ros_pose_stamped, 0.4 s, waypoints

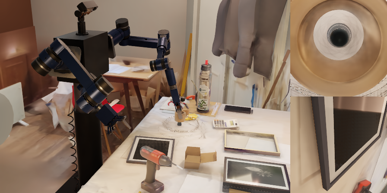R 301 -232 71, 78 -10 -62, 63 13 77, 74. L 501 119 64, 24 9 -97, 32 -95 -1, 63. Camera 935 -1677 852, -32 88 -34, 94 34 0
right_pose: {position: {x: 0.3007, y: -0.2322, z: 0.0714}, orientation: {x: 0.609, y: 0.663, z: 0.250, w: 0.357}}
right_gripper: {position: 0.0740}
left_pose: {position: {x: 0.5008, y: 0.1188, z: 0.0636}, orientation: {x: -0.979, y: -0.158, z: -0.126, w: 0.025}}
left_gripper: {position: 0.0626}

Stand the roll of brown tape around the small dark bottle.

right_pose: {position: {x: 0.3009, y: -0.2325, z: 0.0712}, orientation: {x: 0.609, y: 0.663, z: 0.251, w: 0.356}}
right_gripper: {position: 0.0754}
left_pose: {position: {x: 0.5008, y: 0.1188, z: 0.0604}, orientation: {x: -0.979, y: -0.159, z: -0.124, w: 0.026}}
left_gripper: {position: 0.0210}
